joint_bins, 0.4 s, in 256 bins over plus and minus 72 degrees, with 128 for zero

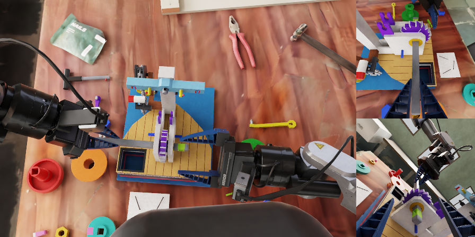R joints -14 -62 42 -107 18 -43 -81, 288 -33 155, 16 99 -1, 64 -10 77, 83. L joints -56 75 -54 -100 -53 -64 -15, 339 128 145, -11 -70 -71, -99 16 0, 14. Camera 134 -7 775, 37 -3 -93, -7 -100 0

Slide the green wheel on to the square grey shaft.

130 126 126 127 127 127 127 211 127 127 127 127 127 129 126 0
